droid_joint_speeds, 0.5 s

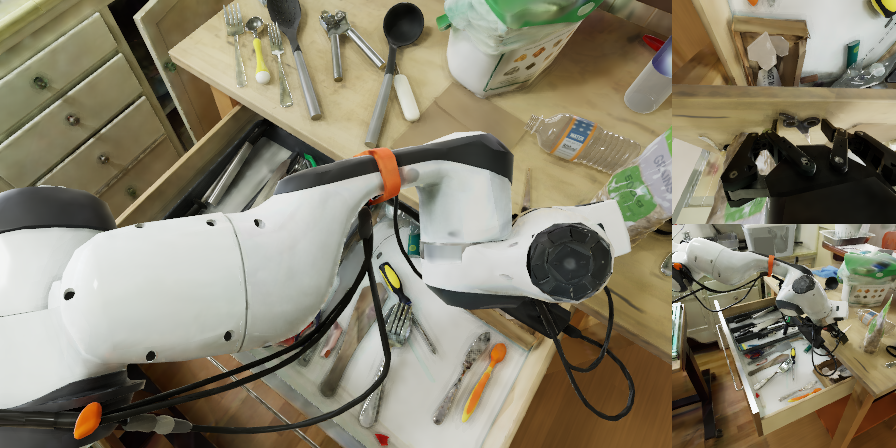R joints -44 71 15 -43 16 137 -59, 763 -483 225, 57 7 -82, -12 99 0, 73. Camera 333 -448 850, 34 30 -89, 65 -76 0

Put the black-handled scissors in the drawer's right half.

[0.02, 0.08, 0.00, 0.10, -0.01, -0.02, -0.01, 0.14]
